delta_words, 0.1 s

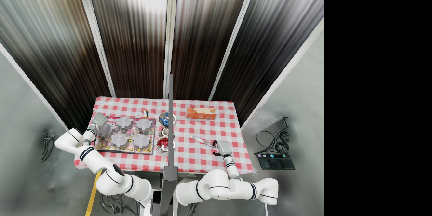R 385 1256 506, -61 77 20, 1 -24 97, 39, tips -24 96 116, -39 127 138, -35 88 77, -47 85 61, -66 89 51. L -398 1202 652, -17 98 8, 45 0 89, 97, tips 9 74 136, 22 157 141, 29 86 94, 42 85 73, 60 88 60. Camera 1352, 2 83 56, 100 -2 0

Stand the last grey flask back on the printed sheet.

done
